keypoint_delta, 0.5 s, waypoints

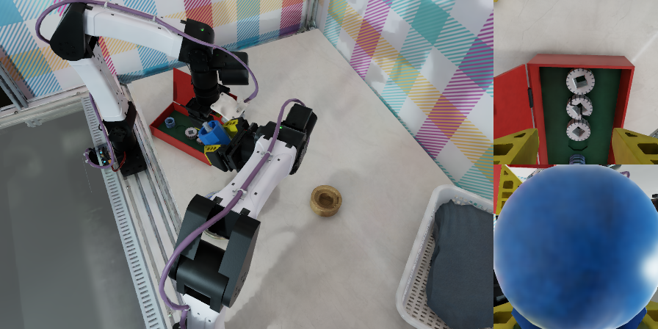R -64 635 487, -80 33 50, -51 5 -86, 50. L -90 740 631, 3 100 2, -51 3 -86, 47. Camera 865, 0 83 56, 100 0 0

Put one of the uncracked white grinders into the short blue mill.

R500500500494501490506499510 L500533501491499492498502499
